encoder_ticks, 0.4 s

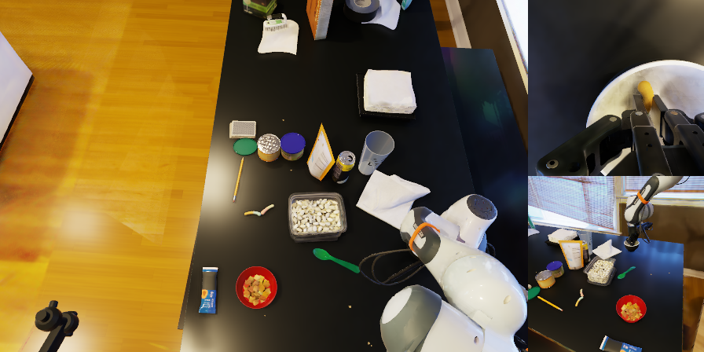R joints -28 50 6 -93 -9 143 -12, 625 -265 34, -1 -2 -100, 8 100 -2, 11. Camera 183 132 1138, 44 13 -89, 29 -96 0
1728,2621,2114,991,1944,3672,1910,11

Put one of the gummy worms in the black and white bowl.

1724,2625,2120,1001,1954,3668,1889,0
